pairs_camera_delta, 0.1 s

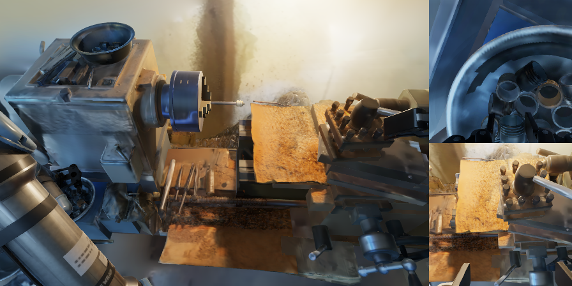R 333 -13 420, 6 17 98, 100 5 -7, 88. L -553 195 951, -13 39 91, 42 86 -31, 35. Camera 758, -2 -63 -77

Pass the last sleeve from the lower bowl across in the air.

L: position x=-1 y=+2 z=+7 rotation rx=+0.1 ry=+0.0 rz=-0.1 grip=+1
